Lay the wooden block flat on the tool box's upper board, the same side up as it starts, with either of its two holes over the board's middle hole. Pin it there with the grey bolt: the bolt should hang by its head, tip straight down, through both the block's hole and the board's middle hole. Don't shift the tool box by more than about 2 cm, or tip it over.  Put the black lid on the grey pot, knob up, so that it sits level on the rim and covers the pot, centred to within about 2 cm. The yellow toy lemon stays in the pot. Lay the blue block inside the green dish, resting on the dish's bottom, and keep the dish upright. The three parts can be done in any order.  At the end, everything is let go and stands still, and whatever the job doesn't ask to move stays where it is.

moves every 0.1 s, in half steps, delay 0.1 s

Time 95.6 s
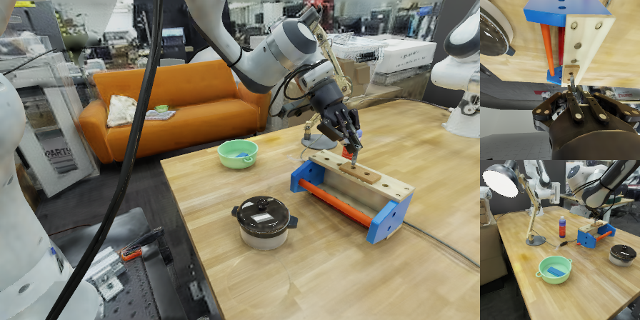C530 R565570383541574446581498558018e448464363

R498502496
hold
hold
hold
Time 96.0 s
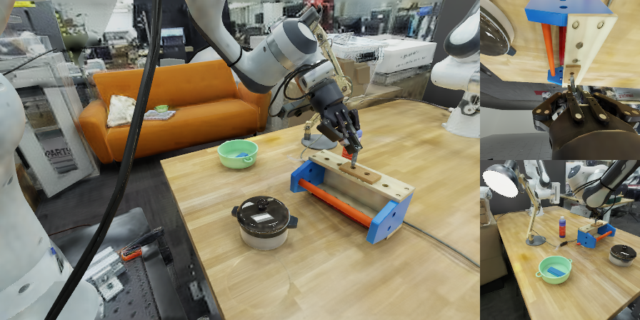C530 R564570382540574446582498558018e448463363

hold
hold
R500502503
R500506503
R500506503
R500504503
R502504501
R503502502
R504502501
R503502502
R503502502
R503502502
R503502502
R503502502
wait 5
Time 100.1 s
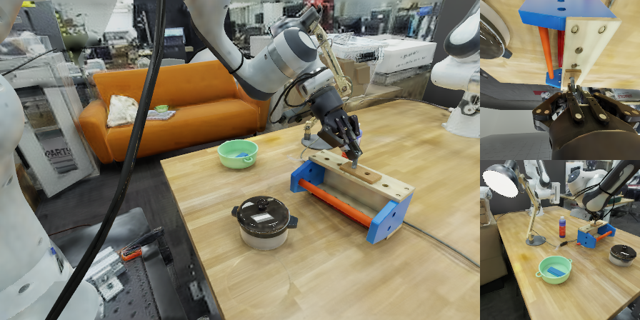C530 R565574383541574446581497558018e449466364

R494496498
R495496496
R495496496
R495496496
R495496496
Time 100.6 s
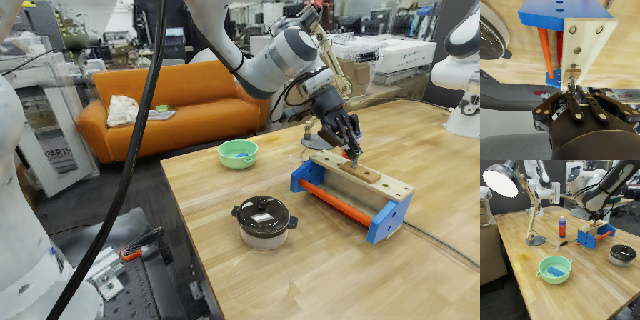C530 R565574383541574446581497558018e450466364

R496496499
R496498499
R497498500
hold
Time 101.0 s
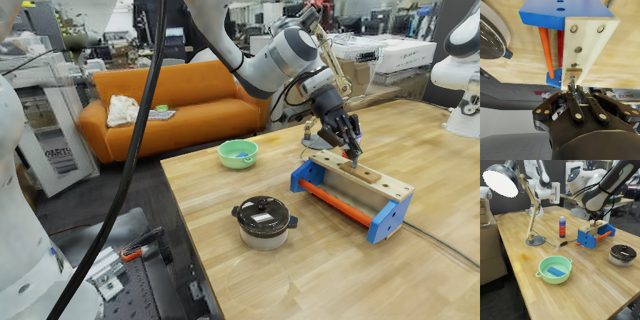C530 R565573383541574446582498558018e450466364

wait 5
R497504500
R496506499
R496510499
R497512498
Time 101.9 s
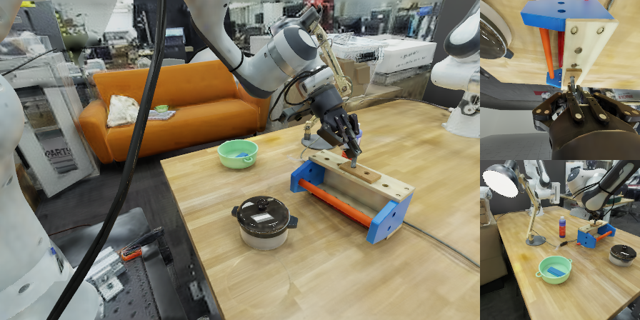C530 R565573383540574446581498558018e449466364

R498518496
R500522497
R502520497
R502524497
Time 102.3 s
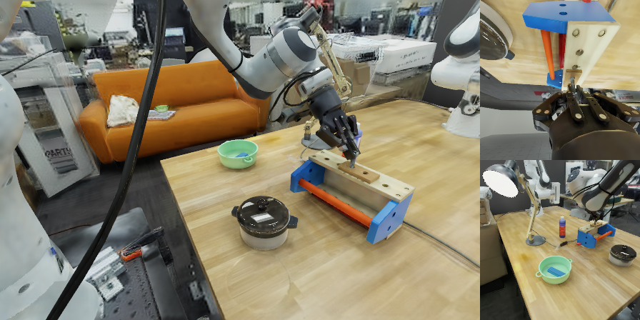C530 R564574383540574446581498558018e449465364

R502530497
R502530497
R502534497
R502538497
R502538497
R502538497
R504538498
R504538498
R504538498
R504538498
R504538498
R504538498
R502530497
R501522498
R501516498
R500508500
R498500499
R498492499
R501492498
R502490497
R502494497
R502496497
R502498494
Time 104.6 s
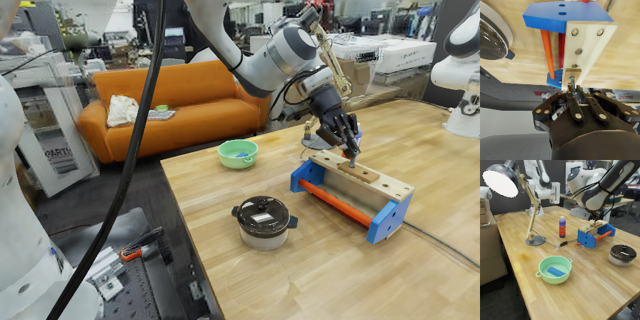C530 R564573384540574446581498558018e449465364

R502498494
R502498494
R502498494
R501498496
R502500497
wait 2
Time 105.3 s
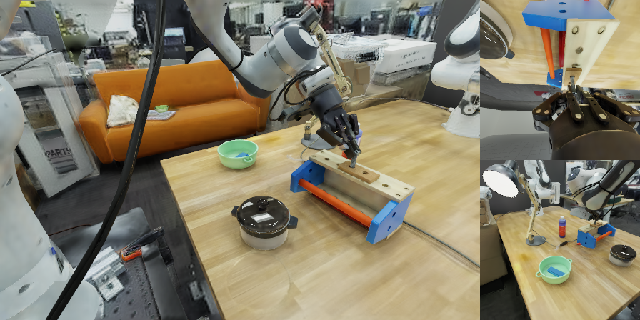C530 R565573383540574446582498558018e449465364

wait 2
R502504501
R502506501
R502510501
R503514502
R505518504
R505524504
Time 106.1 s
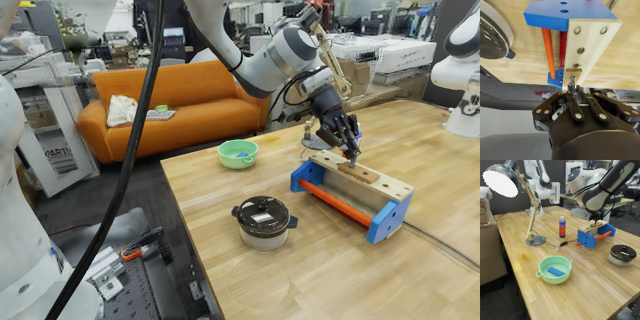C530 R564574382540574446582499558018e449465364

R506522505
R508526506
R508532506
R508532506
R508536506
R508540506
R508540506
R508540506
R508540506
R508540506
R508540506
R508540506
R508540506
R508540506
R506532505
R505524504
R503516502
R502508501
R500500500
R498492499
R505492504
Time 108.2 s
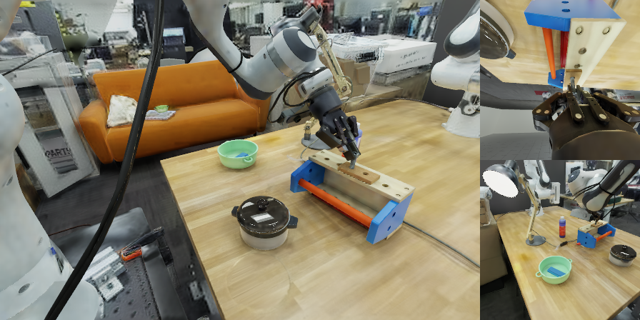C530 R564574382540574445582499558018e449465364

R508492509
R508496509
R508498509
R508498509
R508498509
R508498509
R508498509
R507498508
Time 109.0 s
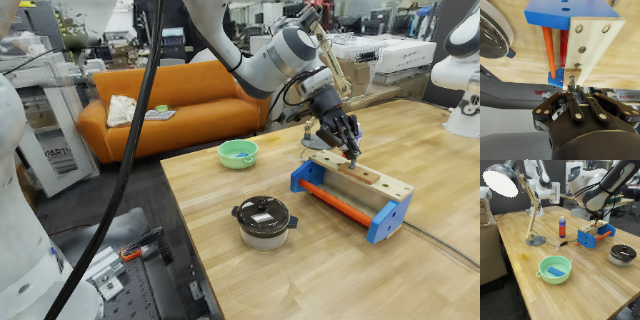C530 R564573382540574445582499558018e449465364

R505500506
R505502504
R503502502
R502504501
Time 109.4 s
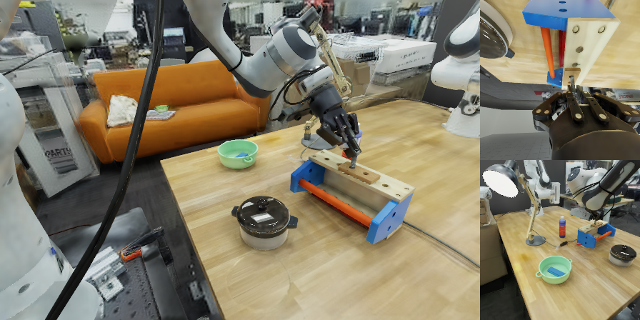C530 R565572383540574446582498558018e449465364

R502504501
R502504501
R500504503
R500504503
R500504503
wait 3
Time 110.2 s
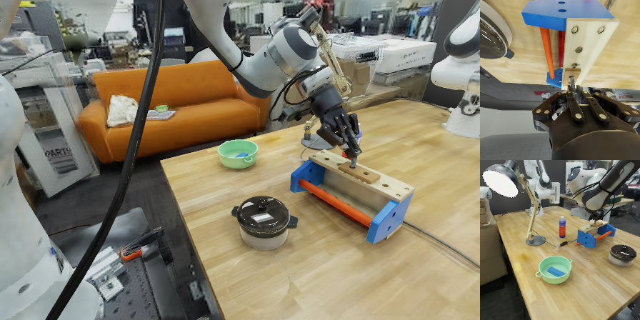C530 R565573383540574446581498558018e449465364

hold
R500504500
R500508500
R500512500
R501514498
R501518498
R501520498
R501520498
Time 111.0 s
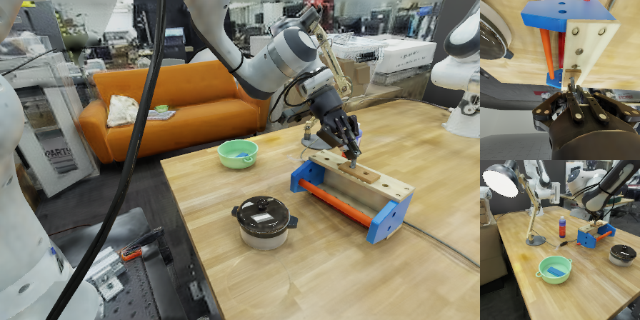C530 R565574383541574446581498558018e449466364

R501526498
R501532498
R501532498
R500536500
R500500500
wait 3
R500496500
R500492500
R498492499
R497490498
R495492496
R495494496
R495494496
R495494496
R495494496
R495494496
R495494496
R495494496
R495494496
R495494496
R495496496
R494498498
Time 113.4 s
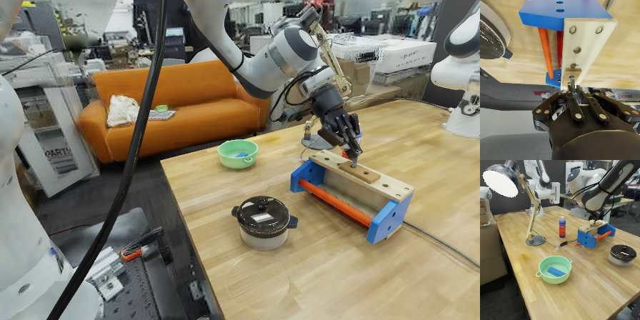C530 R566573384541574446581497558018e449466364

R492500497
R494500495
R495500496
R498500496
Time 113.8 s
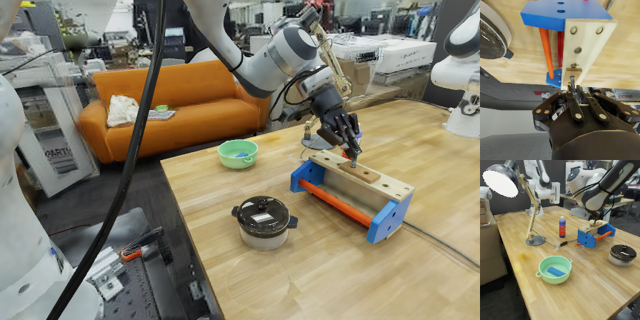C530 R565573383541574446581498558018e449465364

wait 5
R504502498
R506504495
R506504495
R505504496
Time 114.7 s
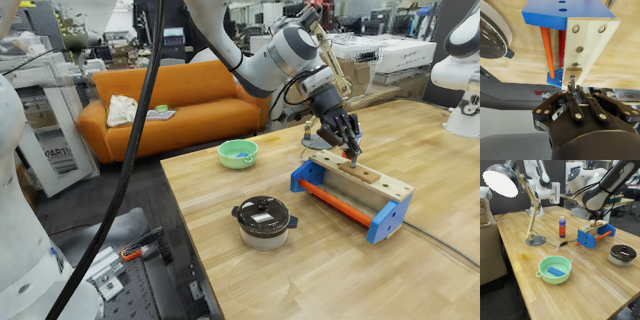C530 R565573382540574446582498558018e449465364

R506504499
R507504500
R507504500
R507504500
R506504502
R506504502
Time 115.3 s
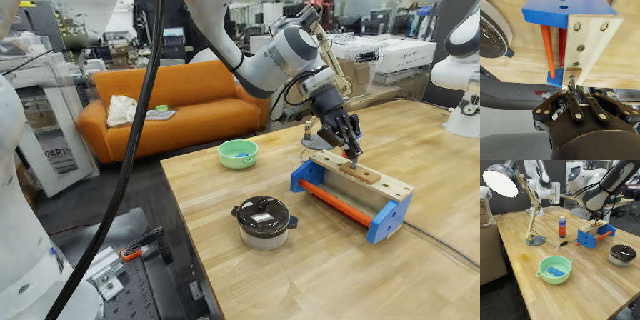C530 R565573382540574445582498558018e449465364

R505504504
R504504505
R504504505
R504504505
R502504504
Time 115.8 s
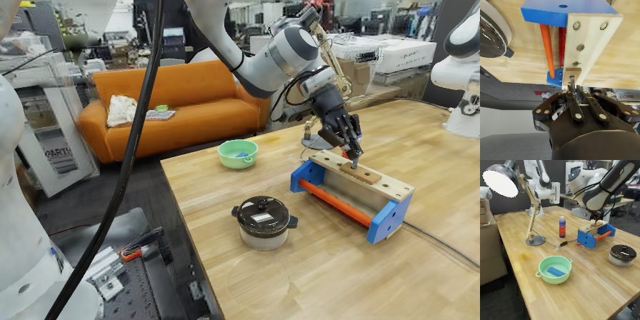C530 R565573382540574446582498558018e449465364

R502504501
hold
hold
hold
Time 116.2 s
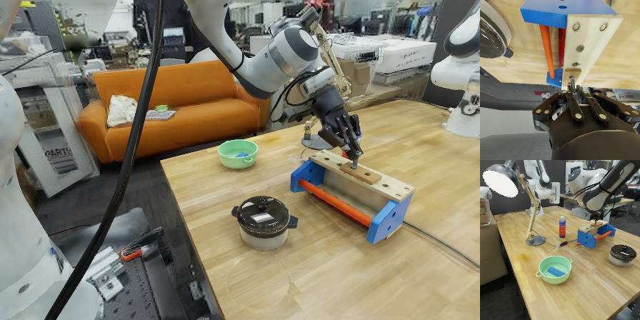C530 R565574382540574446581498558018e450465364

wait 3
R503502502
R503506502
R503510502
R502512501
R502516501
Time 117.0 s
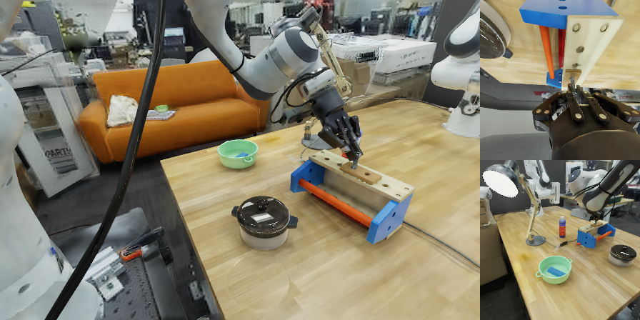C530 R565575382540574446581498558018e450466364

R502518501
R502514501
R502514501
R502516501
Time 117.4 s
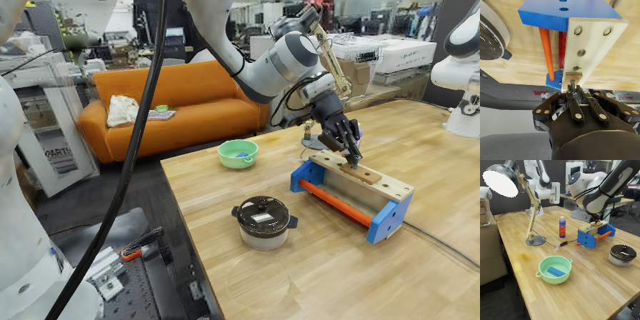C530 R565577382541574446581499559018e450467365

R500512503
R500512503
R500510503
R502506501
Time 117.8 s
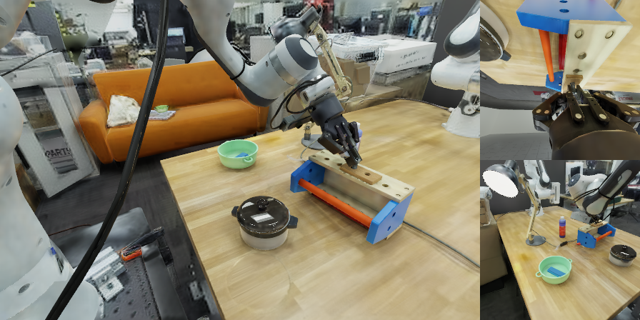C530 R565578382541574446581499559018e451468365

R502504501
hold
hold
hold
R499502502501502498528
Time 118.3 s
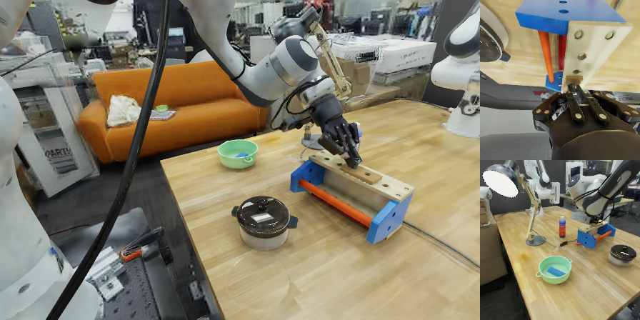C530 R566579382540574446581499559018e451468366

R499502502501502498528
R499502502500500500528
R500500500500500500520
R500500500500500500511
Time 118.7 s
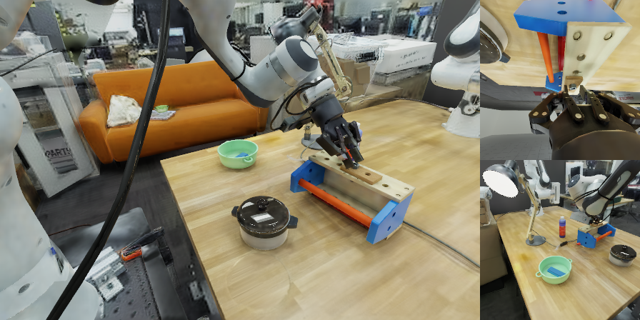C530 R566579382540574446581498558043e451469366

hold
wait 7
R500482500
R499466502
R495432504
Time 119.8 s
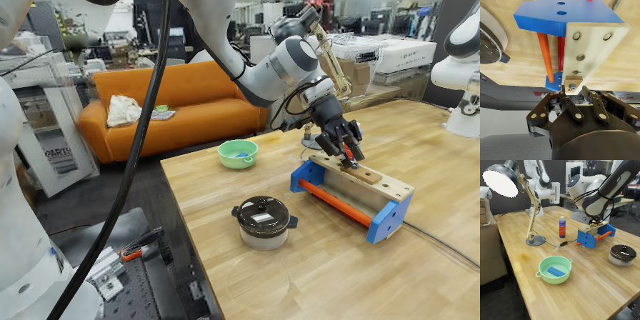C530 R566579383541574446581497558046e451468365

R489400504
R481388505
R474390505
R472412501495498504500
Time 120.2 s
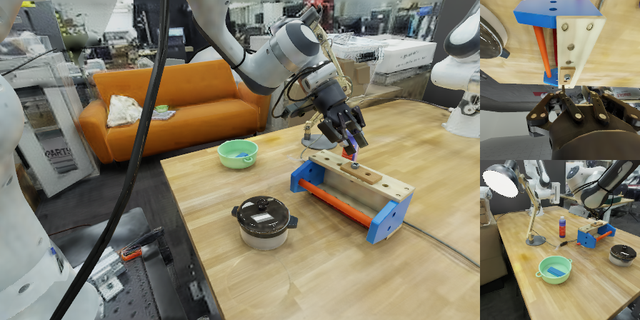C530 R567567386541575448582495558046e449464363

R474436495494498505500
R480460487492498504500
R483474482492498504500
R486482482490498503500
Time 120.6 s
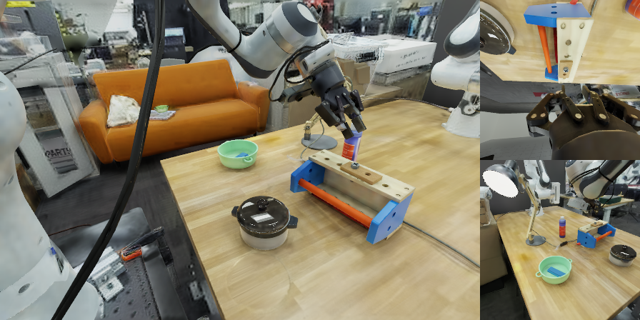C530 R565561387541575449582495558046e447461361

R486482482490498503500
R486482482490498503500
R488482483493498502500
R488484486494498501500
R490488490
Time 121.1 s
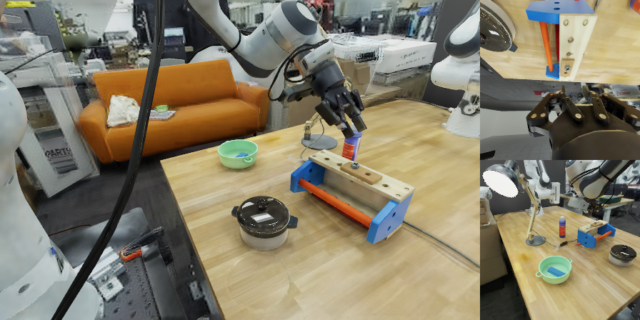C530 R565560386541574446581497558046e447460361

R490494493
R492498497
hold
hold
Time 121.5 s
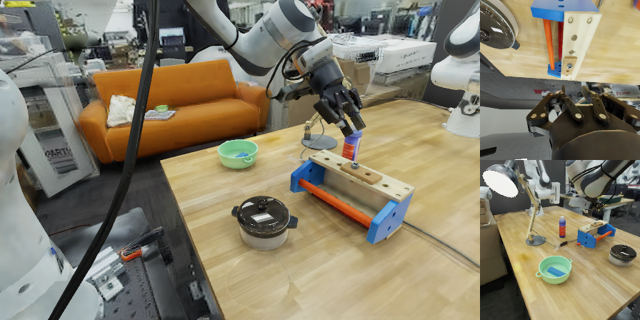C530 R563559385541574446581498558046e446459361

hold
R503502502
R503502502
R503502502
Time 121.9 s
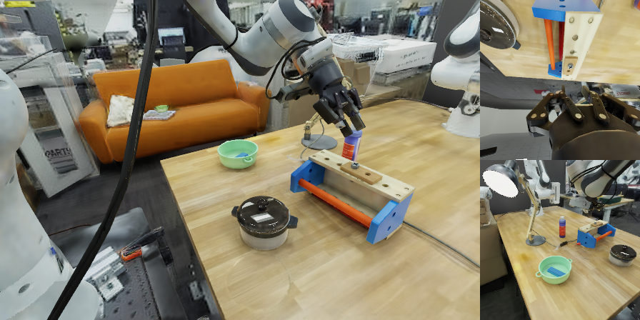C530 R563559385541574446581498558046e446459360

R503502502
R503502502
R503502502
R503502502
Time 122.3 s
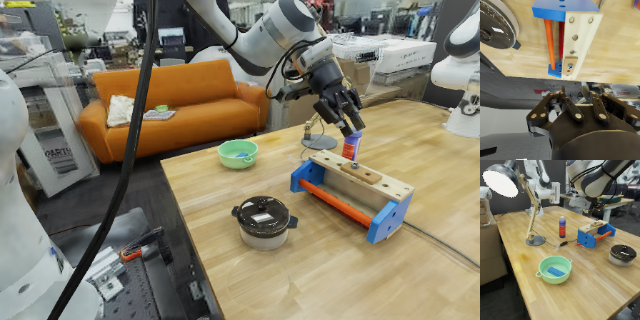C530 R563559385541574446581498558046e446459360

R503502502
R503502502
R503502502
R503502502
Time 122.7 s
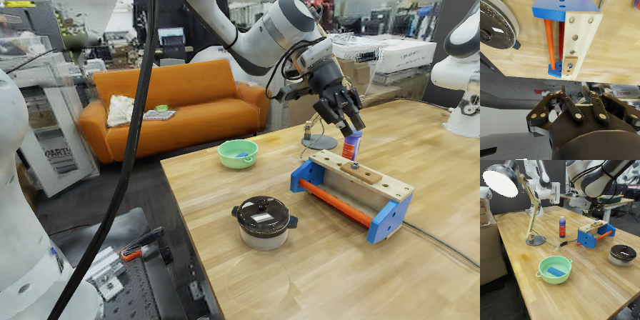C530 R563559385541574446581498558046e446459360

R503502502
R503502502
R503502502
R503502502
done
